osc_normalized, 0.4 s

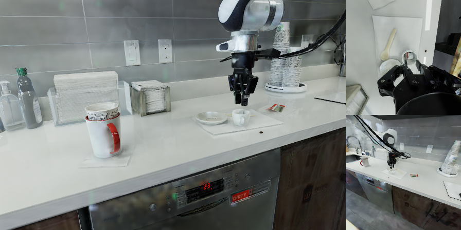R 630 -100 89, -7 4 -100, -99 8 7, 35. Camera 33 399 286, 88 -36 -30, -39 -92 -4

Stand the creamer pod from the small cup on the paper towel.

[0.000, 0.000, 0.002, 0.002, 0.003, -0.001, 0.20]
